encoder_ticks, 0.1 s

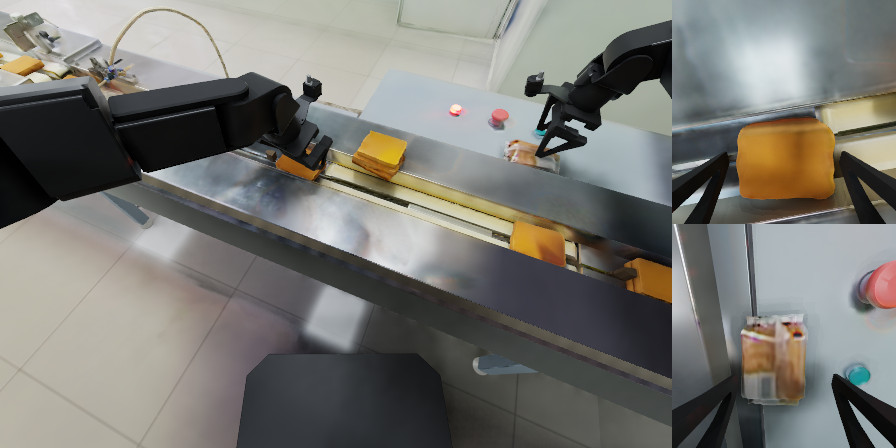R joints -68 34 42 -24 -22 83 53, 664 -413 56, 4 13 -99, 92 -39 -1, 85. L joints 66 -30 -86 88 73 25 -60, 628 96 48, 29 -19 -94, -55 -83 0, 99. Torso joints 100. Base. Camera 220 26 458, 51 0 -86, 0 -100 0
1277,2439,2530,1777,1793,2995,2650,85,2797,1710,1073,3048,2881,2332,1362,99,100,0,0,2048

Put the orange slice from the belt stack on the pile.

1277,2439,2530,1777,1793,2995,2650,87,2791,1710,1073,3043,2879,2331,1368,100,100,0,0,2048
